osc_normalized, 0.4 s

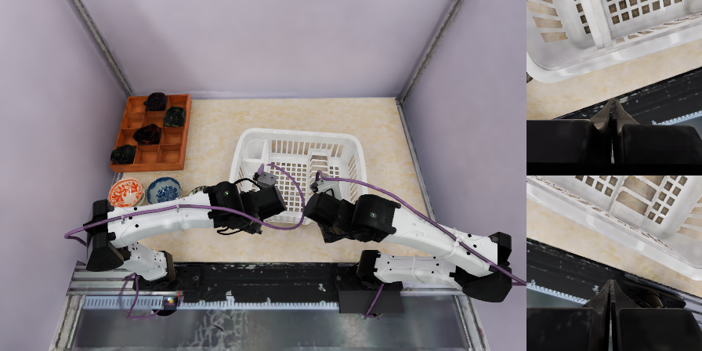R 101 -168 176, 44 16 -89, 34 -94 0, 0. L 125 33 174, 43 -16 -89, -38 -93 -2, 0. Camera -154 -17 947, 48 3 -87, 0 -100 -3

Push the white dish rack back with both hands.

[0.036, -0.008, -0.229, -0.008, 0.008, 0.004, 1.00, 0.036, -0.010, -0.225, -0.002, -0.001, -0.003, 1.00]
